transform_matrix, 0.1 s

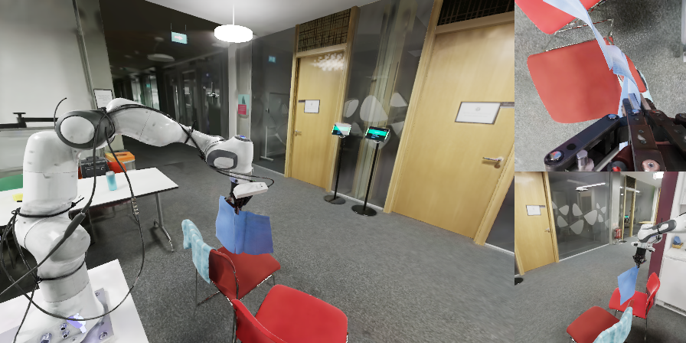R 591 -116 1040, 4 15 -99, -98 19 -1, 3. Camera 97 -784 1495, 64 71 -30, 75 -66 3
matrix: -0.187 -0.981 0.042 0.591 -0.969 0.191 0.155 -0.116 -0.160 -0.012 -0.987 1.040; gripper: 0.003

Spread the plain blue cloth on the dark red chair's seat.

matrix: 0.066 -0.998 -0.019 0.594 -0.982 -0.068 0.174 -0.146 -0.175 0.007 -0.985 1.037; gripper: 0.000
